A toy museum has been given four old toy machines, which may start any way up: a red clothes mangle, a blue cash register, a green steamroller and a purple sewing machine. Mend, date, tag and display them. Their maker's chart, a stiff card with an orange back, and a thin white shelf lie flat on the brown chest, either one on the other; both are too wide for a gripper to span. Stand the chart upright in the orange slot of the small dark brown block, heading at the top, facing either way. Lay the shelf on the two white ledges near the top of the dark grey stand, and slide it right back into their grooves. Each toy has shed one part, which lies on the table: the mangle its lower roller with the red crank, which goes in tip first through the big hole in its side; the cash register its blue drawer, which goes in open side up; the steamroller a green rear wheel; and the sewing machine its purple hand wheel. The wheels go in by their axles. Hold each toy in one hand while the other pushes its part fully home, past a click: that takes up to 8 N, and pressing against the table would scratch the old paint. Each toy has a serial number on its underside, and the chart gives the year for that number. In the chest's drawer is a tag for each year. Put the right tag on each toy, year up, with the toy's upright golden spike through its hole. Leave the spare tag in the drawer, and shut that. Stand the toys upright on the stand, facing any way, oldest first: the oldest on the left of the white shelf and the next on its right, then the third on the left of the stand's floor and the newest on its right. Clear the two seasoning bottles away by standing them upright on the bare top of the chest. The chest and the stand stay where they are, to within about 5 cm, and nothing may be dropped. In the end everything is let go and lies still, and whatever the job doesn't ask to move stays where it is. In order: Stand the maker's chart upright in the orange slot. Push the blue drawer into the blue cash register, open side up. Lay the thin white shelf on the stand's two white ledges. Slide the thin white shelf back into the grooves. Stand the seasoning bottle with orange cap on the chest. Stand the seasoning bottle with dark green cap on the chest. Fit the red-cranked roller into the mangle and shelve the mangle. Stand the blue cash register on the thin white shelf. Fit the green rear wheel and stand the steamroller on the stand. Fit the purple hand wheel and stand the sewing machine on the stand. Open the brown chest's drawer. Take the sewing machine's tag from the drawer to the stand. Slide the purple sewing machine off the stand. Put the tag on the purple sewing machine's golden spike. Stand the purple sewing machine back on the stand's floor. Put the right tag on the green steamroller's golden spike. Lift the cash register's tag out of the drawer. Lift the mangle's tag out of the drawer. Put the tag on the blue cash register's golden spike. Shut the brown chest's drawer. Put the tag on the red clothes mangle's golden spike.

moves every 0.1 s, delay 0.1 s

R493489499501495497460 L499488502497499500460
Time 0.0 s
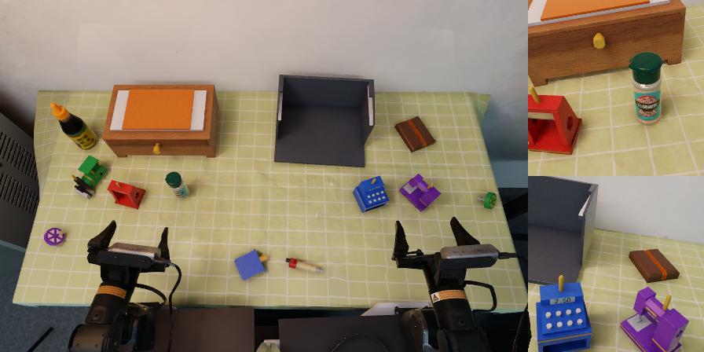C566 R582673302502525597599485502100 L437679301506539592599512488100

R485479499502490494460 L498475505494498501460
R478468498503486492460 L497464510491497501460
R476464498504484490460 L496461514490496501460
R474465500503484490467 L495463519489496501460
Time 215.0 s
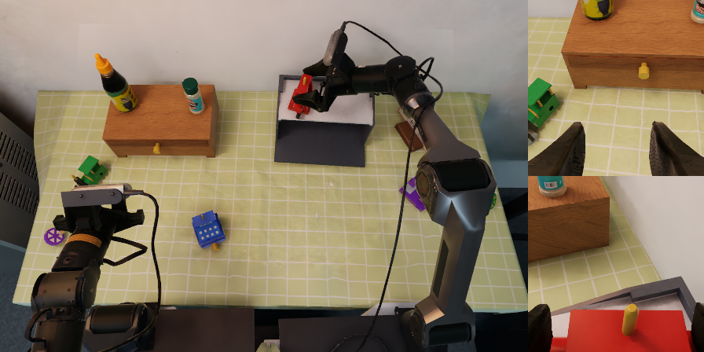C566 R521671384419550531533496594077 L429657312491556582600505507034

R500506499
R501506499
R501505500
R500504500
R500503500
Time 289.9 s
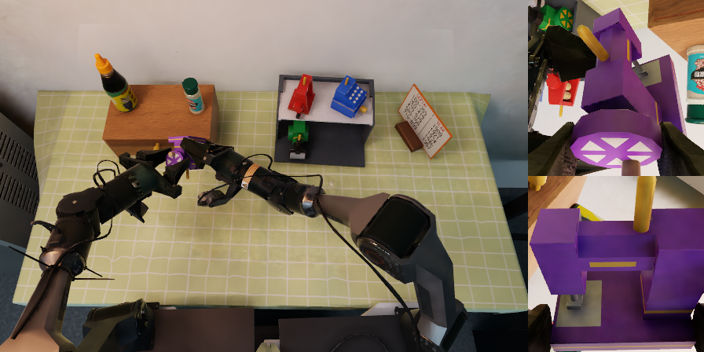C566 R461669344416503555470414459076 L458663333552547572417507555042

R497489495501499503490 L501506498
R496487494502498504490 L501507498
R495484493502498504490 L501507498
R495481493502498505490 L501508497497501500490
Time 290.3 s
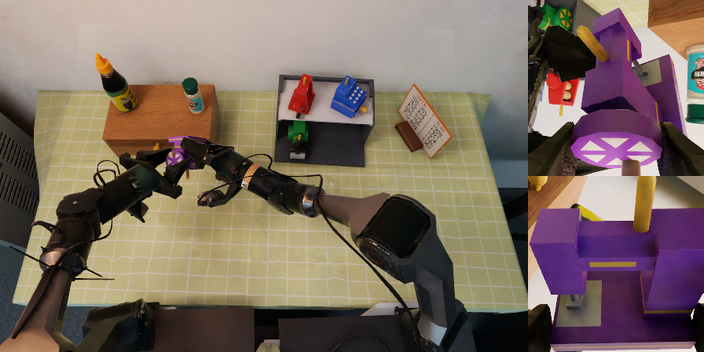C566 R461669344416503555470414459076 L458664333552546572417507555042

R495481493502498505490 L501508497497501501490
R494479492503498506490 L501508497497501501490
R494476491503498507490 L501508497497501501490
R493473491503497507490 L501509497497501501490
R494474491503497507490 L501508497497501500490
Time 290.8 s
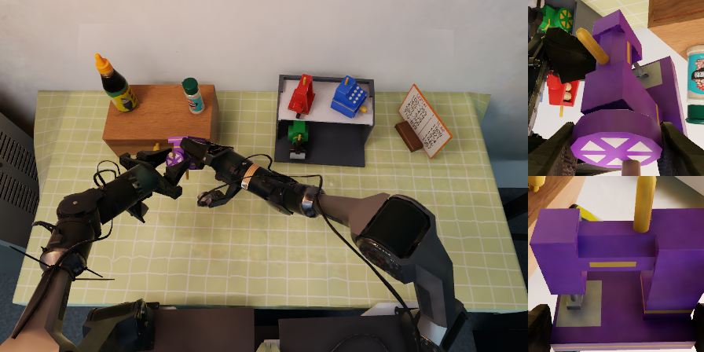C566 R461669343416502554471414458076 L458664333552547572417507555042

R495474493503498507490 L501508497497501500490
R495471492503498508490 L501509497497501501490
R494469491503497508490 L501509496497501501490
R494469491504497508490 L501509496497501501490
R494466490504497509490 L501510496497501501490
R493463490504497510490 L501510496497501501490
R493461489504497510490 L501511496496501501490
R493461489504497510490 L501511496496501501490
R492458488505496511490 L501511495496501501490
R492456487505496512490 L501512495496501501490
R492453486505496512490 L501512495496501501490
R492453486505496512490 L501512495496501501490
R491451485505496513490 L502513494496501501490
R491448484506496514490 L501514494496501501490
R491445484506495515490 L501515494495502501490
R490445483506495515490 L502515494495502501490
R490442482506495515490 L501515494495501501490
R490439481507495516490 L501516494495501501490
R490437481507494517490 L502517493495502501490
R489437481507494517490 L501517493495502501490
R489435480507494517490 L501518493494501501490
R489432479507494518490 L502518493494501501490
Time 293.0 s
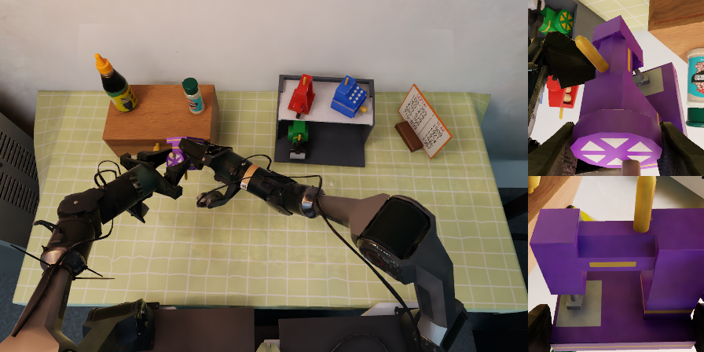C566 R460668343416502554471414458076 L458664333552547571417507555042

R489432479507494518490 L502518493494501501490
R489432479508494518490 L501518493494502501490
R489432479508494518490 L501518493494502501490
R489432479508494518490 L501518493494502501490
R489432479508494518490 L502518493494501501490
R489432479508494518490 L501518493494501501490
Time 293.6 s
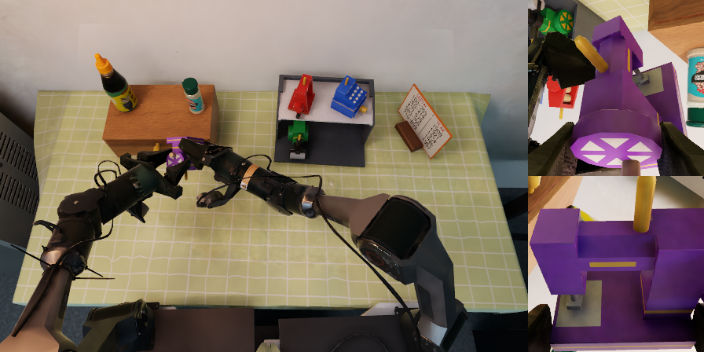C566 R460668343416502554471414458076 L458664333552547571417507555042

R500500500500500500490 L500500500500500500490
hold
R498493498 L500502499
R499493498 L500503499
R499493498 L499501498
R498493498 L498499497
R498493498 L497498496
R499493498 L498496495
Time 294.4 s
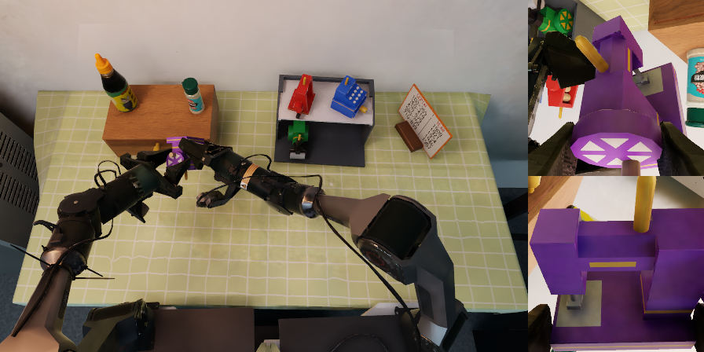C566 R460668343416502554471414458076 L458664333552547571417508555042

R499494499 L498494494
R500496499 L498493494
R501498500 L498496495
L499498496
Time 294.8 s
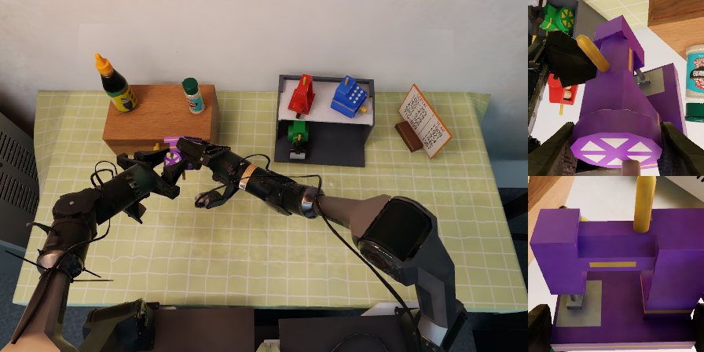C566 R459666342415501553472414457076 L457662332552547571417508555042

R502502502 L499499497
R502502502 L499500497
R502502502 L500500497
R502502502 L500500498
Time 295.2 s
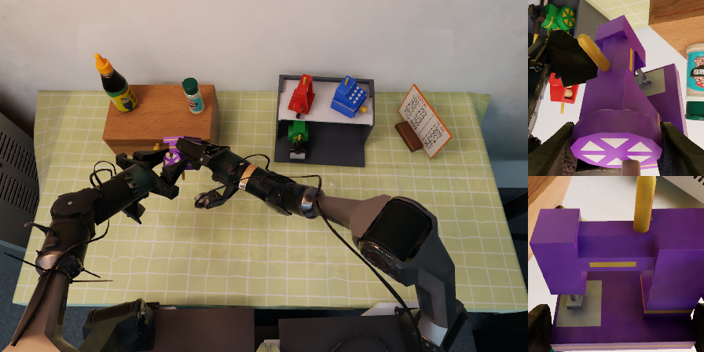C566 R459666342415500553473414457076 L457662332552547571417508555042

R502502502
R502502502
R502502502 L500500500
R502502502
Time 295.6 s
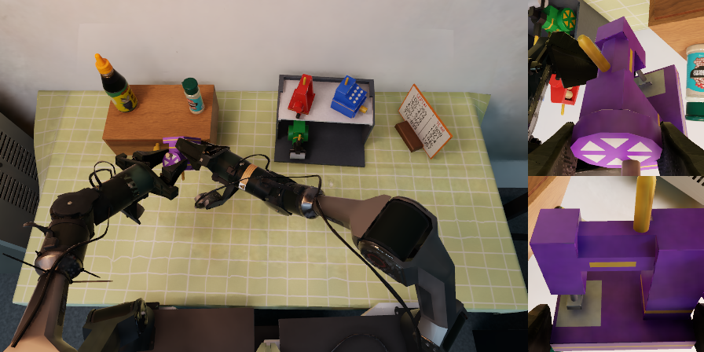C566 R459666342415500553473414456076 L457662332552548571417508555042

R501502502
R501502502
R501502501 L500500500500500500514
R501502501 L500500500500500500513
R500502501 L500500500500500500511
R500509501
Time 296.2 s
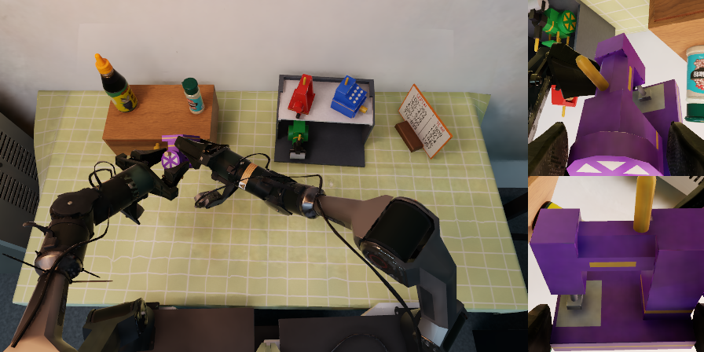C566 R459662342415497553475414455076 L457662332552548570417508556053

R500516501497500496490
R500516501497500496490
R500515501497500496490
R500514501498500496490
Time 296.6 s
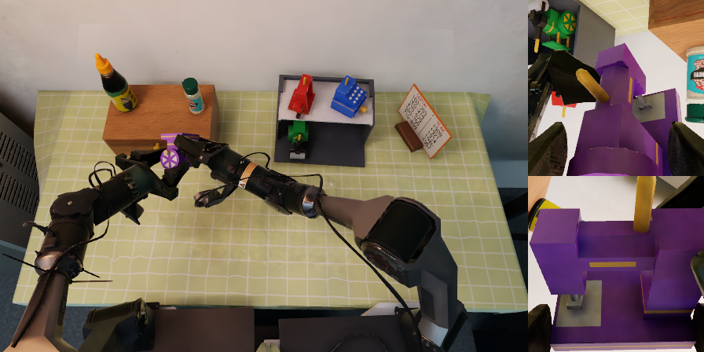C566 R459662342415497553476414455076 L457662332552549570417508556053

R500510501
R500506500
R500502500
hold
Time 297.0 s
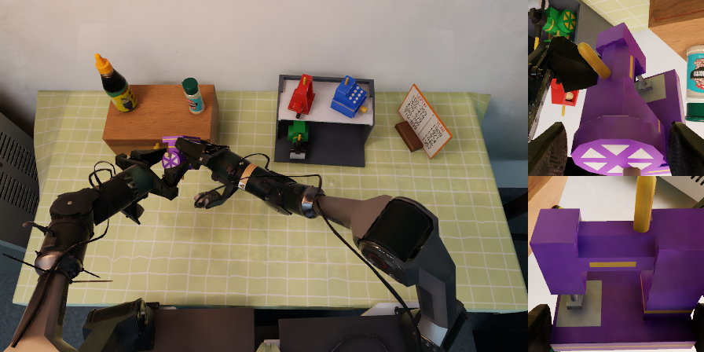C566 R459665342415500553473414457076 L457662332552548570417508556053

hold
L494495492
L487489483
R504506489497498500490 L488487479501505504500
R508513478494496500490 L493488478502510508500
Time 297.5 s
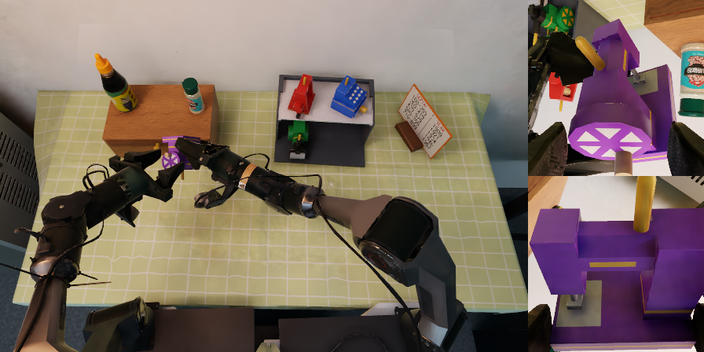C566 R459666342415500553473414457076 L454660329552548571417509555053

R510516468491493500490 L501491485503514512500
R510511463491492502490 L505494492505516515500
R509507460491491503490 L508497498506517516500
R508506459491491503490 L510500500506519516500
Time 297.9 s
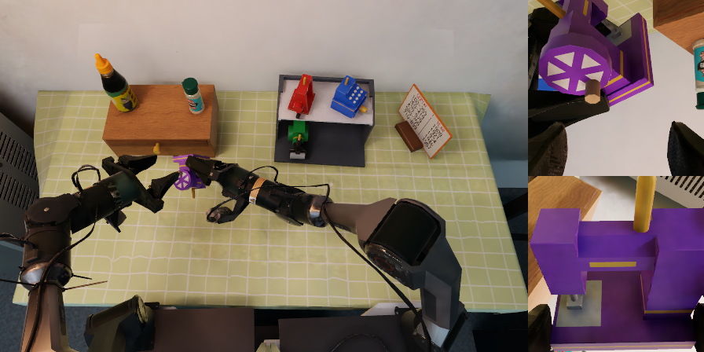C566 R464674333413509548472411465076 L454658325556551565425499566053

R508508459491490503490 L511502501505519516500
R509508459491491502490 L511504502505519516500
R505502471494493503490 L508503502504513511500
R504501474495494503490 L506502502504512510500
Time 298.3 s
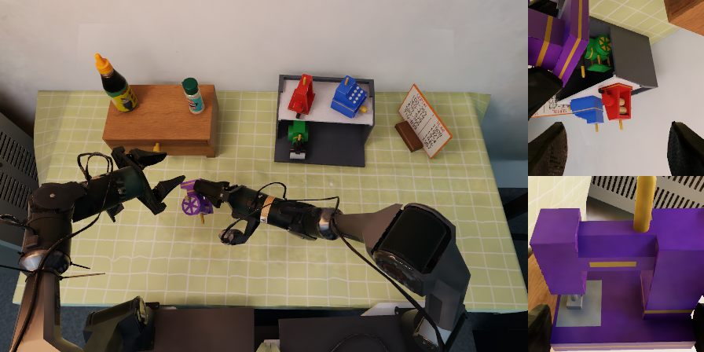C566 R467680321409514538474407473076 L457659325560557557440485578053

R504500476495494503490 L506501503504511510500
R505501475495495503490 L506501503504511510500
R503498480496496502490 L504501502503508508500
R501495487498497503490 L505502503503511510500
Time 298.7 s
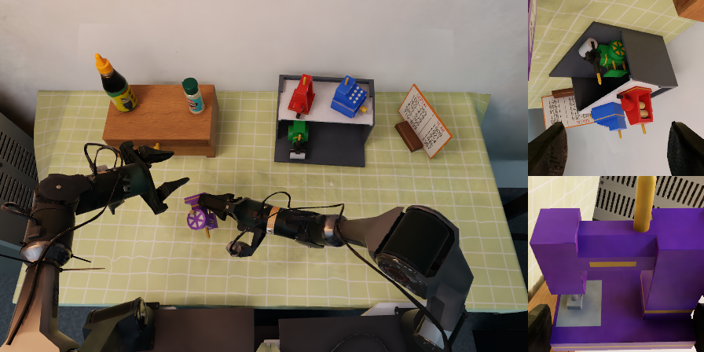C566 R469683314407516533476405478076 L460659325561560552450478584053

R499492493500498503490 L507502504504514513500
R500493493500498503490 L507502504505513512500
R501495491499498502490 L505502503504510510500
R502497489498498502490 L503501503503507508500
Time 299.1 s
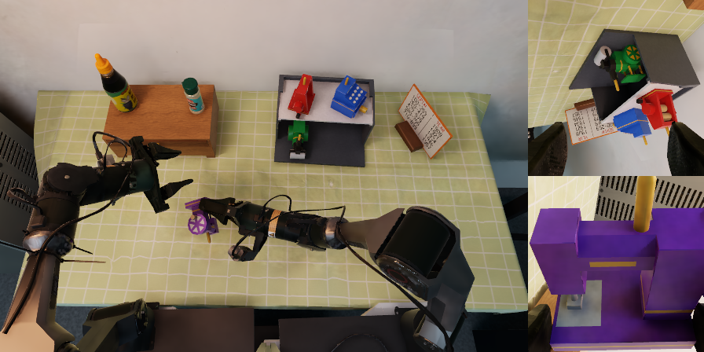C566 R470683312406516531477405479076 L462660325561564545464472589053

R501497489498497502490 L502500504503507507500
R501496488498497503490 L501500504503506506500
R501496488499497503490 L501500504503506506500
R500495491499498502490 L501500503503504505500
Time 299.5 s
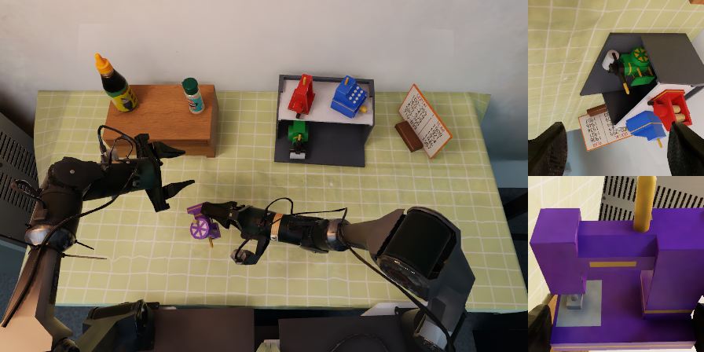C566 R471684310406517529477405481076 L463660325561567543471469590053

R499494493 L500500503503503504500
R498493495 L500500503502502503500
R499494496 L499499503502502502500
R499495496 L499499503502501502500
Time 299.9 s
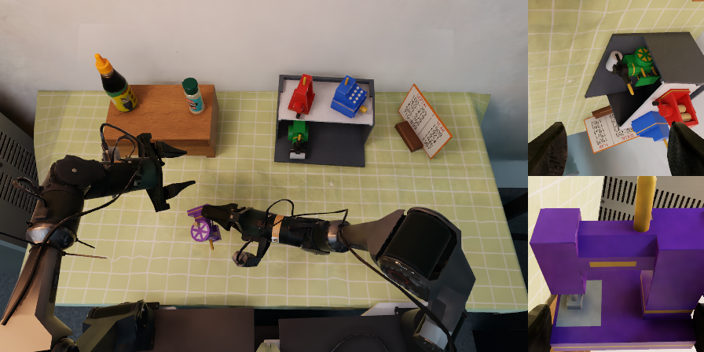C566 R471684309406517529477404482076 L463661325561568542474467591053

R499495496 L499499502
R499496497
R499497498 L499499502
R500498499 L499499502
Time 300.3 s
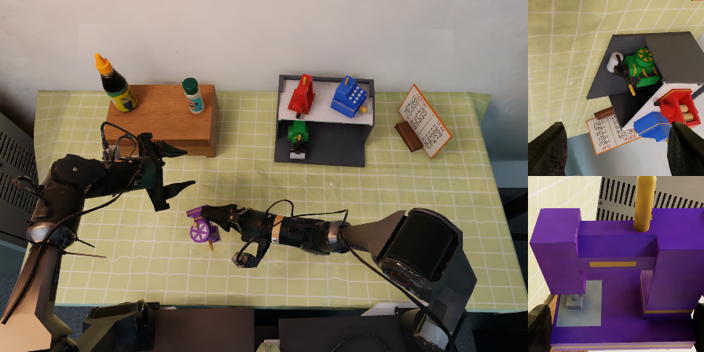C566 R470683308405516528478404482076 L463661325561568541476466591053

hold
hold
hold
hold
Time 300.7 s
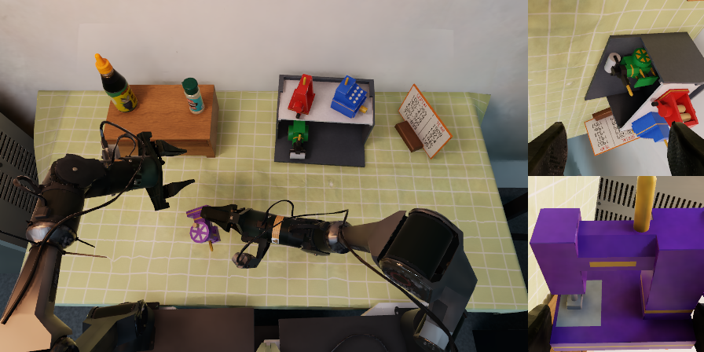C566 R470683308405516528478404481076 L463660326560568542475466591053

hold
R507494505495506502490 L495504504503506504488
R514489510490512504490 L489507508506513508488
R521486514486516506490 L484510510508517511494
R524487517485519506490 L482511510508519512500
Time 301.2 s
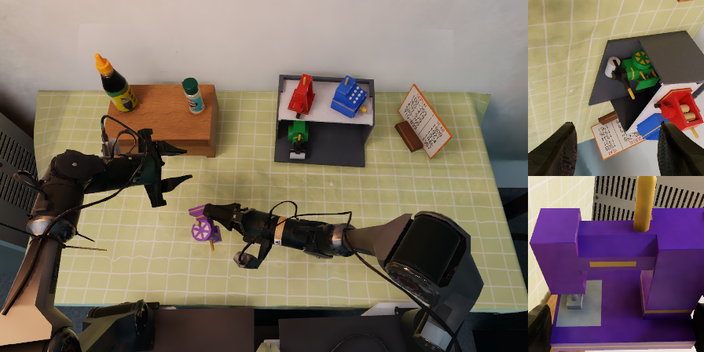C566 R473680308407515532480403488076 L462662328560569541485460590042

R527490517484519506490 L482511508508520512500
R528492516483519506490 L482511508508520511500
R530495515483518506490 L482511508508520511500
R531497514483518506490 L482511509508520511500
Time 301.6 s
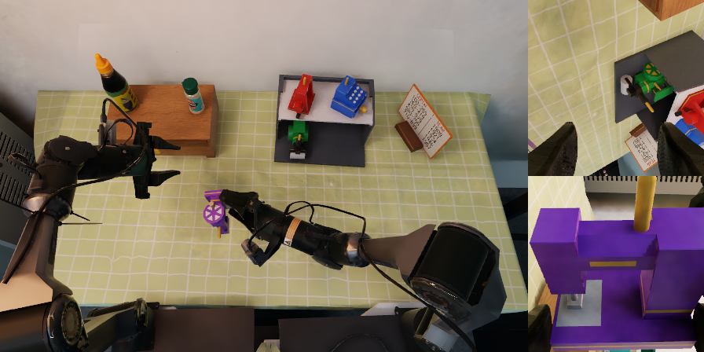C566 R481675313413513548489401507076 L456665332558573536510450586042

R532499512483518506490 L482511509508520511500
R532500511483518506490 L482511508508520511500
R534502510483517507490 L482511508508520511500
R535503509483517507490 L481510508508520511500
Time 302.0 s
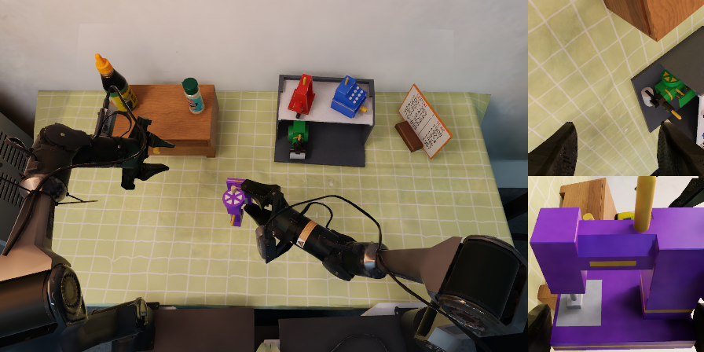C566 R491673316423515562500403524076 L450669337556577531535444575042

R536505507483517508490 L481510508508520511500
R536506505483517508490 L481511508508520511500
R536508504483517508490 L481511508508520511500
R536509504483517509490 L481511508508520511500
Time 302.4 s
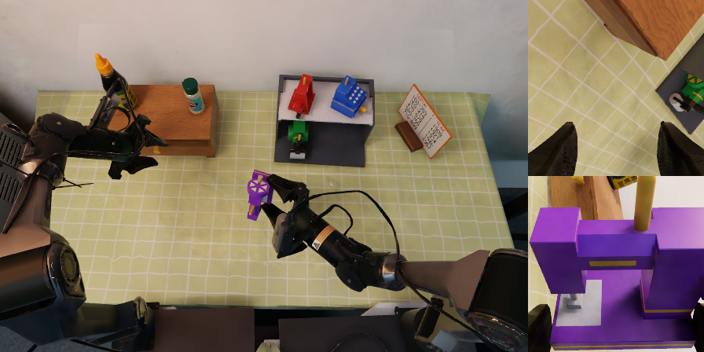C566 R503672318434519572516409539076 L444672341552581528557443559042

R535511504483516509490 L481510509508520511500
R534512504483516509490 L481510509508519511500
R529514508483516510490 L481510508508519511500
R525516512484516510490 L480510508509519511500
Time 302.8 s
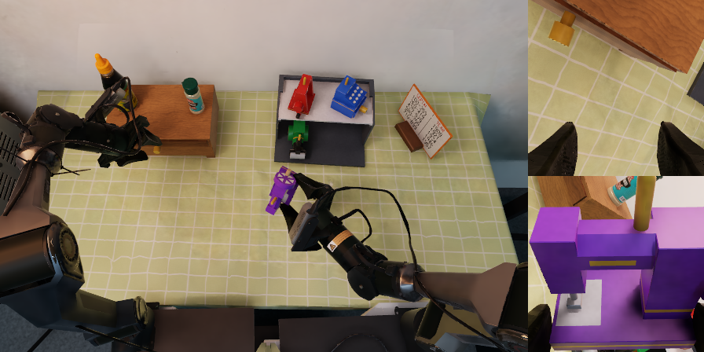C566 R514673319446525580535420548076 L438676345547584525576446538042

R520517518485516510490 L479511510509519512500
R517518523485517510490 L479511511509519512500
R514520527485517511490 L480514513509518512500
R512520529486518511490 L481516514509518511500
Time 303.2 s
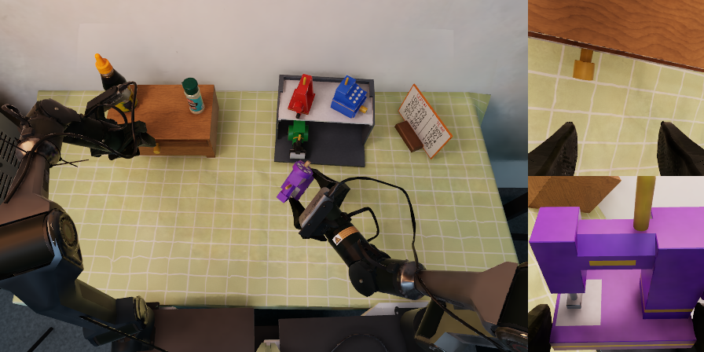C566 R521677324457530585554433551076 L433679348542587524588454514042

R512521529487518512490 L489520512506512508500
R513521529487518512490 L497522509503506504500
R515522529488518512490 L500515505
R516523529488518512490 L502509501
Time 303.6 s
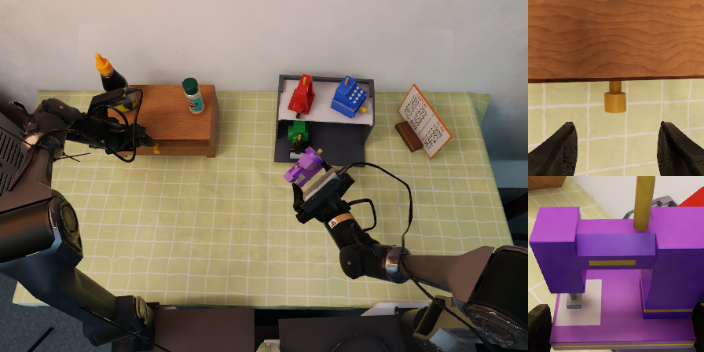C566 R526681334470535589573448545076 L429685352538589525592461499042

R517524528489518512490 L503505498
R517524526489518512490 L503503497
R518524525490518513490 L502503497
R519525525490518513490 L503503497
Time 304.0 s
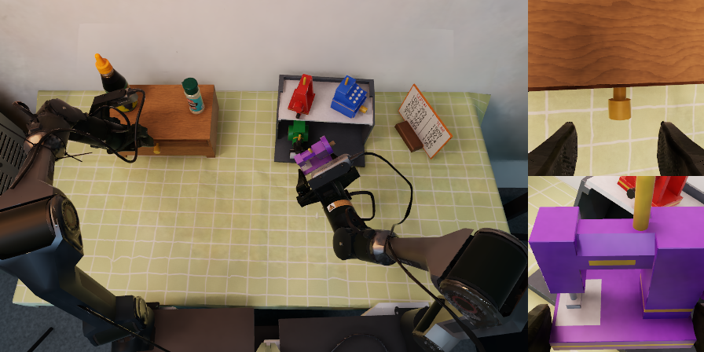C566 R532687342483540590587464533076 L429686353537589525592462498042

R520526525491518513490 L502503497
R521526524491518513490 L502502498
R522526522492518513490
R522526521492518513490
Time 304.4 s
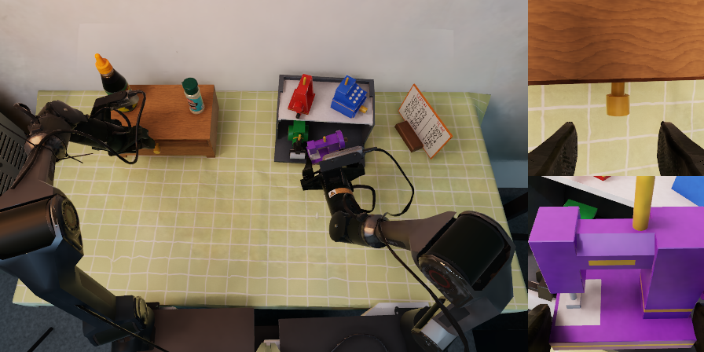C566 R539693350495545589597480516076 L430687352538589524592461499042

R515521514494513509490
R513521512495511508490
R512520510495509507490
R512520510496509506490
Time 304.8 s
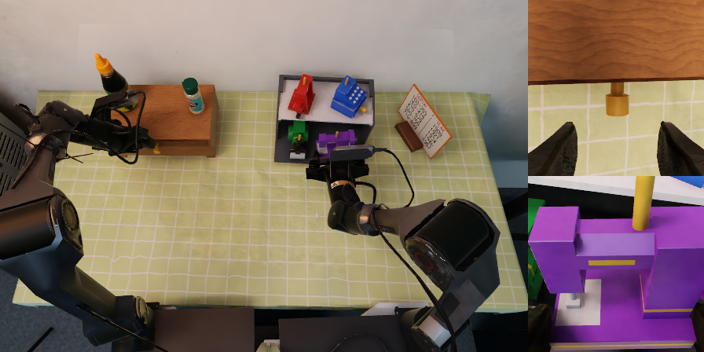C566 R544698355503548588600492501076 L430687352538589524592461499042

R511518509496508505490
R507514505496505503490
R504514503497503501490
R502515502497502501490
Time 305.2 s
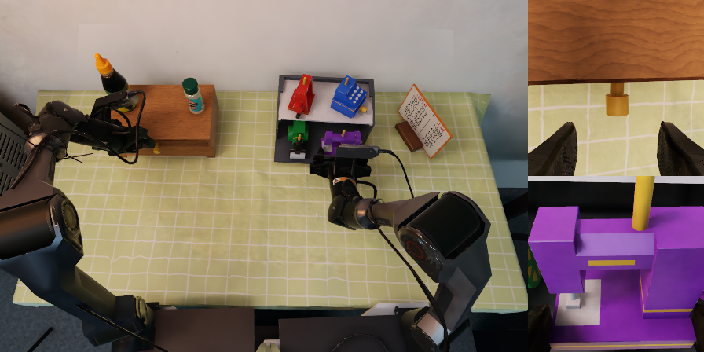C566 R548701357507550586600498493076 L430687352538589524592461499042

R502517502
R502515502
R501514503
R501512503
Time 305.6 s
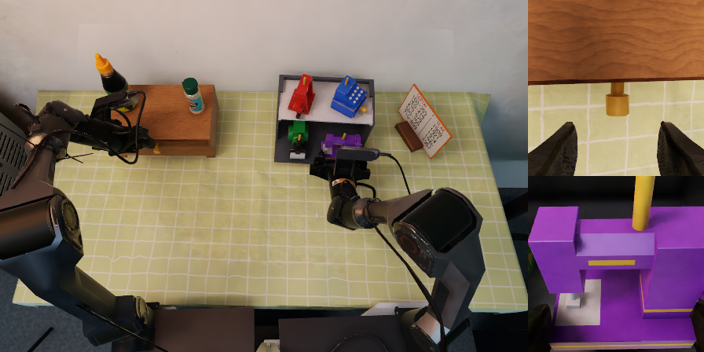C566 R548705357508552585600500490076 L430687352538589524592461499042

R500509503
R500506503
R500505503
R500504503
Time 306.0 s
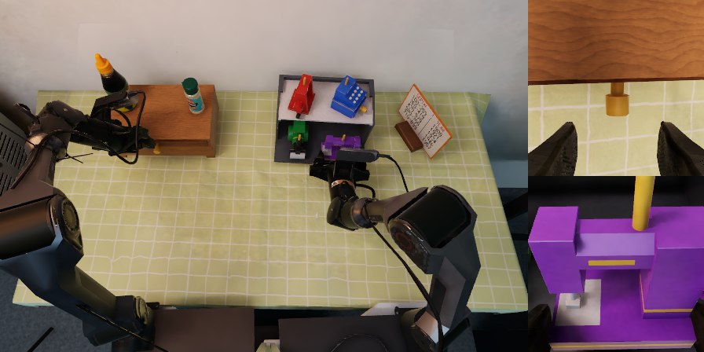C566 R548707357508552585600500490076 L430687352538589524592461499042

R500504502
R501504502
R501503501
hold
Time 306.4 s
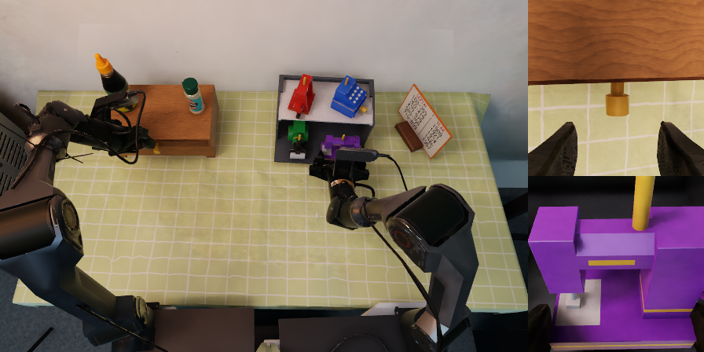C566 R548708358508552585600500490076 L430687352538589524592461499042

hold
hold
hold
R501506500 L505511501
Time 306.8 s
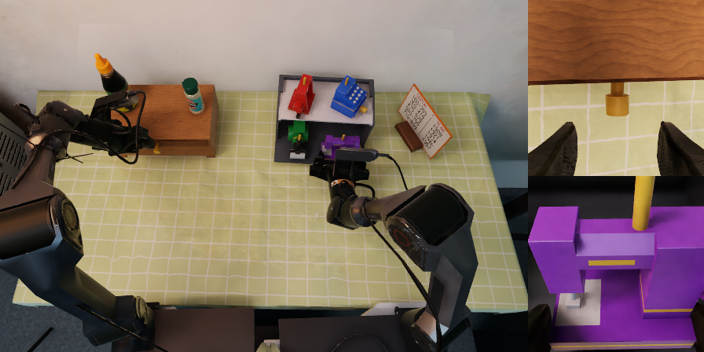C566 R548708358508552585600499491076 L430687352538589524592461499042

R502511501500501501490 L508520502
R502512501 L509521502
R502509501 L508520503
R501505501 L506517503
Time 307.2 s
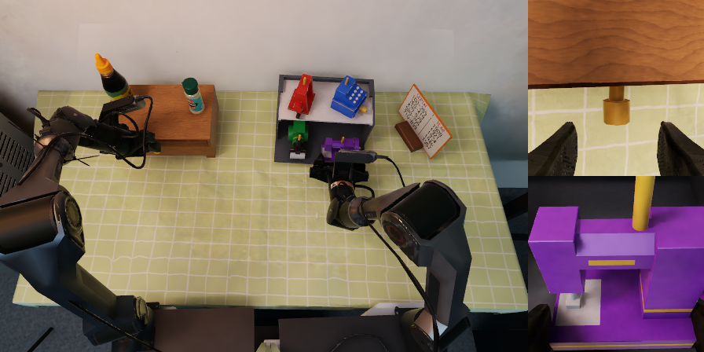C566 R549711358509553585600499491076 L433692352538589524592461500042

R501505501 L506515504
R501505500 L505513503
R501506499 L504511503
R501506498 L503507502
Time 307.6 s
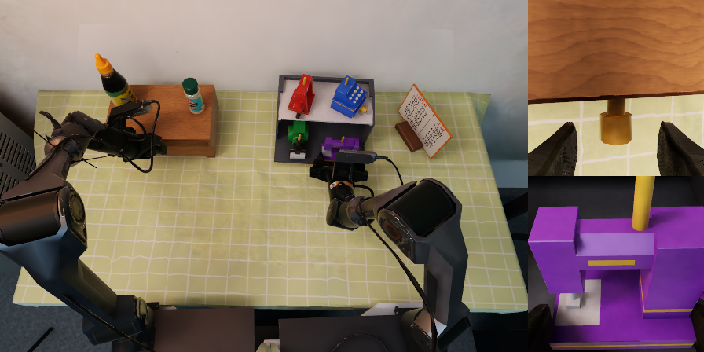C566 R549711359509551585600499490076 L435697353538589524592461500042

R501505498 L502507502
R501505498 L503507502
R501505497 L503508502
R501505497 L503508502
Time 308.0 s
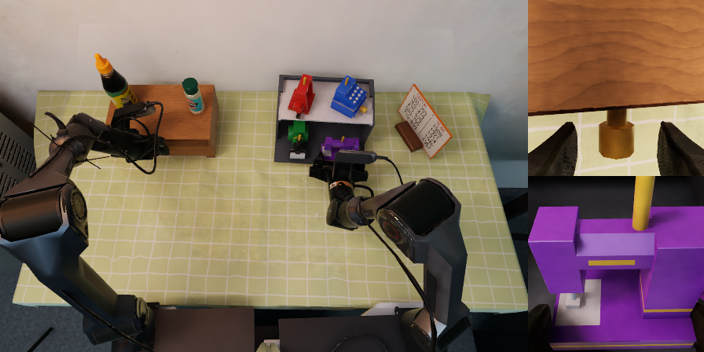C566 R549711359509551586600500490076 L435699354538589525592461500042

R501505498 L502505501
R501505498 L501502500
R501504498498500500514 L500501500500500500460
R501504498498500500507 L500501500500500500460
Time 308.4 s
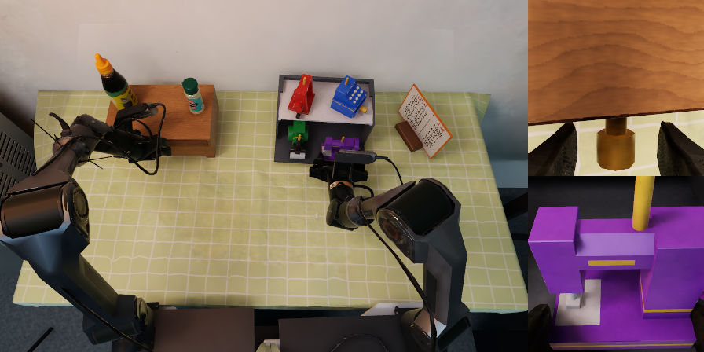C566 R549711359509551586600500490076 L436701354538589525592461500035

R501504498498500500505 L500501500500500500472
R500502499 L500500500500500500484
L500500500500500500484
L500500500500500500484
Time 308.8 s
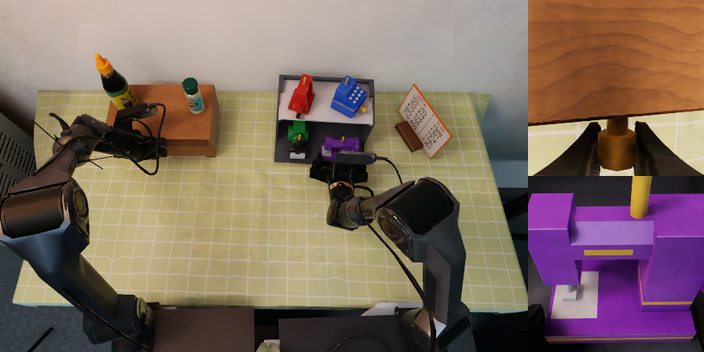C566 R549713358509552585600499490083 L436701354538589525592461500016

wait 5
L500501490
L500501479
L500501469
L499502465
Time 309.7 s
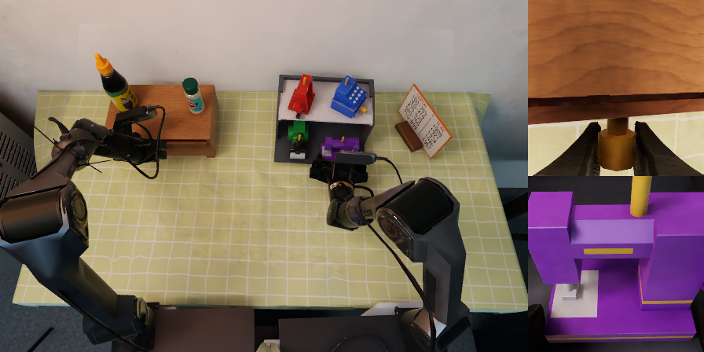C566 R549713358509553585600499490083 L436701351538589526592461501016

L499502464
L500501466
L500501475
L499501478
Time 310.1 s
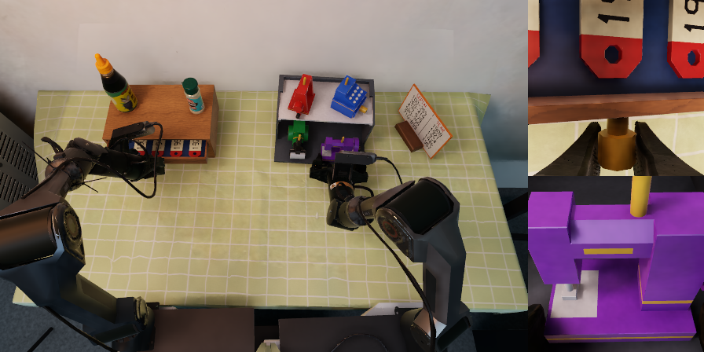C566 R549713358509553585600499490083 L436701341538589526592461501016

L499501480
L500501481
L500501483
L500501486
